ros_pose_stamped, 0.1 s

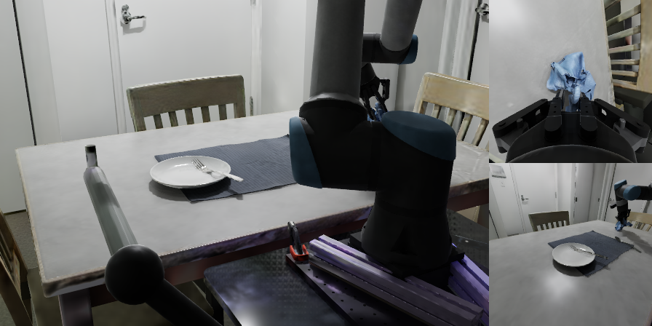R 565 -397 90, -17 -44 -88, -31 -83 47, 24. Camera -596 600 504, 84 -41 -36, -44 -90 0
pose: {position: {x: 0.5649, y: -0.3974, z: 0.0905}, orientation: {x: 0.954, y: -0.175, z: -0.044, w: 0.238}}
gripper: {position: 0.0240}

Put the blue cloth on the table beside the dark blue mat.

pose: {position: {x: 0.5481, y: -0.3911, z: 0.0704}, orientation: {x: 0.955, y: -0.175, z: -0.044, w: 0.237}}
gripper: {position: 0.0003}
